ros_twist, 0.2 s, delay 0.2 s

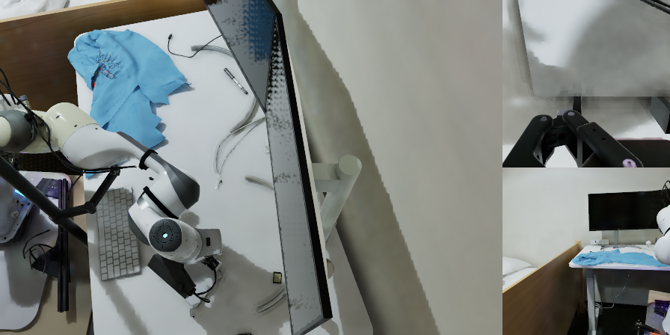R 741 -203 9, 13 15 -98, -81 58 -1, 70. Camera 897 -507 1156, -3 46 -89, 100 5 -1

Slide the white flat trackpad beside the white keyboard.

twist: {linear: {x: -0.002, y: 0.000, z: -0.001}, angular: {x: 0.00, y: 0.01, z: 0.00}}
gripper: {position: 0.070}
